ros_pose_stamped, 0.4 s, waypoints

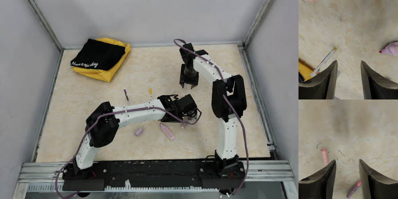R 411 -189 71, 25 -5 -97, -17 -99 0, 36. L 259 -66 80, 46 -9 -88, -88 5 -46, 36. Camera -162 -26 962, 49 4 -87, 0 -100 -4
right_pose: {position: {x: 0.4115, y: -0.1886, z: 0.0707}, orientation: {x: 0.988, y: -0.085, z: 0.130, w: 0.013}}
right_gripper: {position: 0.0365}
left_pose: {position: {x: 0.2589, y: -0.0660, z: 0.0800}, orientation: {x: -0.662, y: 0.710, z: -0.196, w: 0.140}}
left_gripper: {position: 0.0356}

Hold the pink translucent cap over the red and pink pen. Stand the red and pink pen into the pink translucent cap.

right_pose: {position: {x: 0.4035, y: -0.1688, z: 0.0698}, orientation: {x: 0.988, y: -0.090, z: 0.126, w: 0.014}}
right_gripper: {position: 0.0367}
left_pose: {position: {x: 0.2413, y: -0.1064, z: 0.0789}, orientation: {x: -0.773, y: 0.564, z: -0.291, w: 0.030}}
left_gripper: {position: 0.0348}
